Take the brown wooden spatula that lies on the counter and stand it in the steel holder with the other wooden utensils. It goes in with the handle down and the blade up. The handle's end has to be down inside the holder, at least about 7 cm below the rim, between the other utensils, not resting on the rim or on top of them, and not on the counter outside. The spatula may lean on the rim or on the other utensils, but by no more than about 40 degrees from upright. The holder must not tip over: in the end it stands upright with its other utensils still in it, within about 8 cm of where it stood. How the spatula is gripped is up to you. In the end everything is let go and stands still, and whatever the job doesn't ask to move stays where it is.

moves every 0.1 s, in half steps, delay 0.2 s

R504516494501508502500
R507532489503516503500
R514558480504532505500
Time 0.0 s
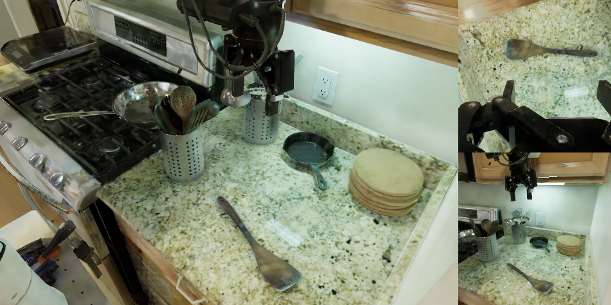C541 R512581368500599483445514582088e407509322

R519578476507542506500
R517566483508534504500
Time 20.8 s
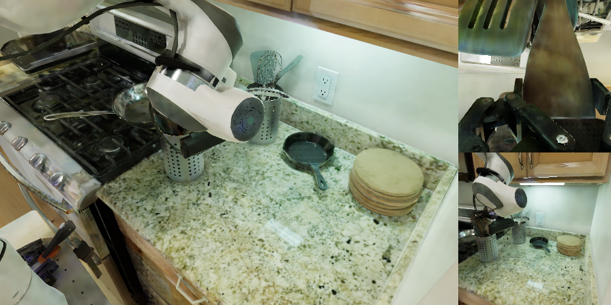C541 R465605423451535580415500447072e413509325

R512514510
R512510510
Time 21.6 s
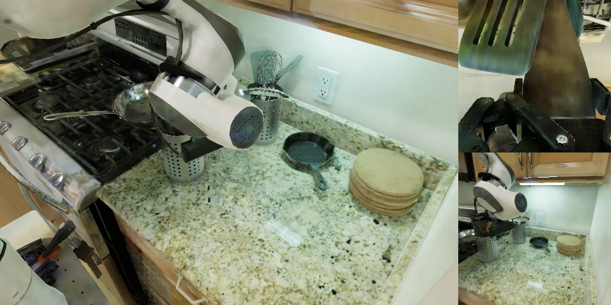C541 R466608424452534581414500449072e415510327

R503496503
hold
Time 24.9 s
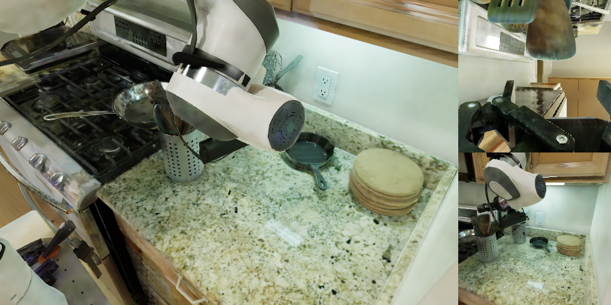C541 R477592408451532581414500449088e412509321

hold
hold
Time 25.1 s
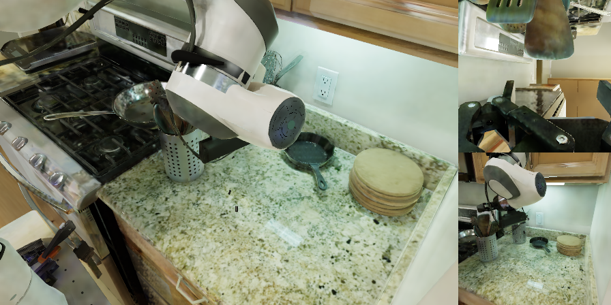C541 R477592407451533581414500448088e412509320

hold
R499504503
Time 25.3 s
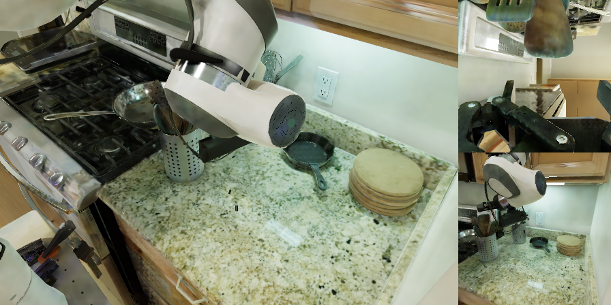C541 R477591407451534581414500448088e411509320

R501504502
R501504502
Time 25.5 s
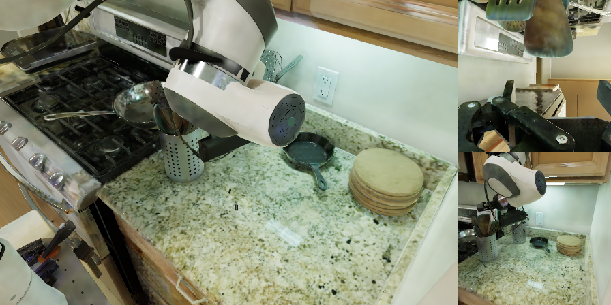C541 R477591407451534581414500448088e411509320

R501504502
R503504501
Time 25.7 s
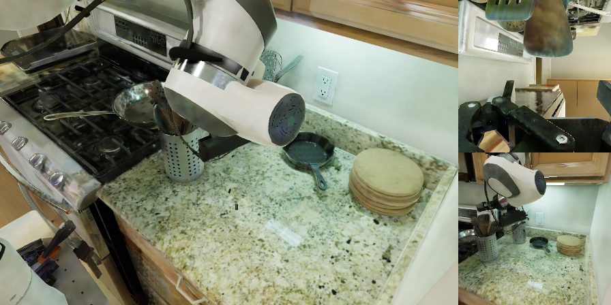C541 R477591407451534581415500448088e411509320

R500504500
hold
hold
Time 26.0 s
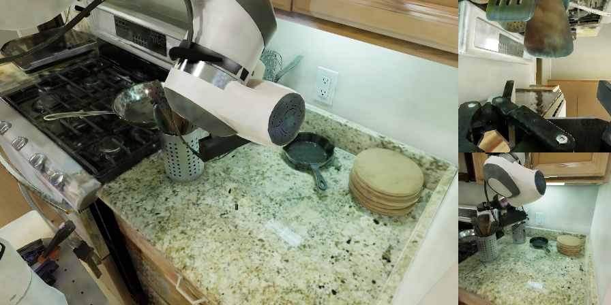C541 R477592407451534581414500448088e411509320

hold
hold
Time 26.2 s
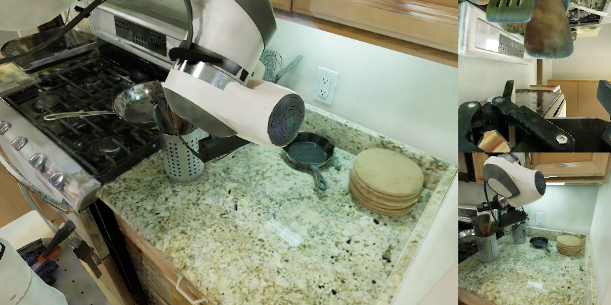C541 R477592407452534581414500448088e411509320

hold
hold
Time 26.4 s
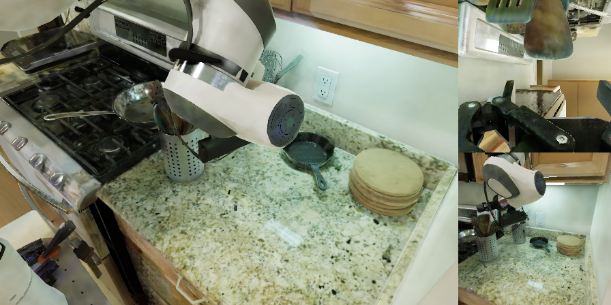C541 R477592407452534581414500449088e411509320

hold
hold
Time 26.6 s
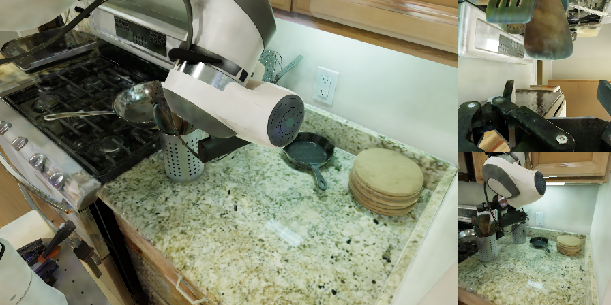C541 R477592407452534581414500449088e411509320

hold
hold
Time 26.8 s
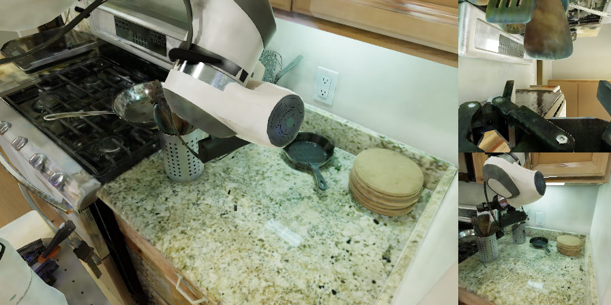C541 R477592407452534581414500449088e411509320

hold
hold
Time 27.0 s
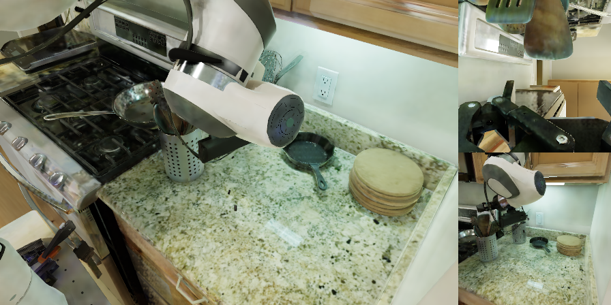C541 R477592407452534581414500449088e411509320

hold
hold
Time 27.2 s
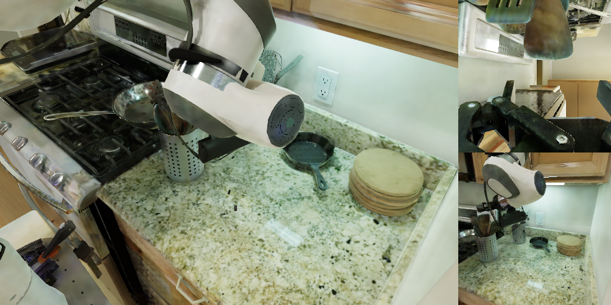C541 R477592407452534581414500449088e411509320

hold
hold
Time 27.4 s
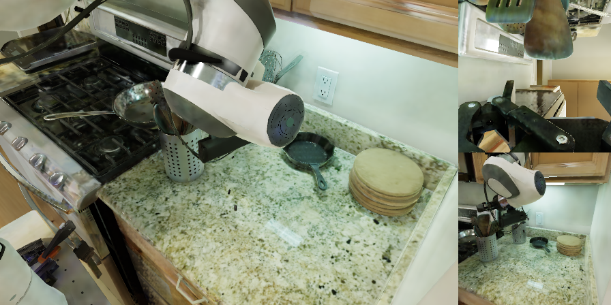C541 R477592407452534581414500449088e411509320

done
